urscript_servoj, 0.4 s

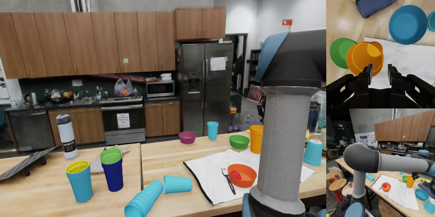R joints -226 -77 90 -106 -85 24, 520 -315 198, 8 4 -100, -94 -34 -9, 28. Camera -152 428 540, 93 -24 -27, -26 -96 -6
servoj([-3.9439, -1.3352, 1.5756, -1.8428, -1.4867, 0.4219])
rq_move(170)

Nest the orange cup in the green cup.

servoj([-3.9493, -1.3306, 1.5762, -1.8513, -1.4859, 0.4160])
rq_move(169)
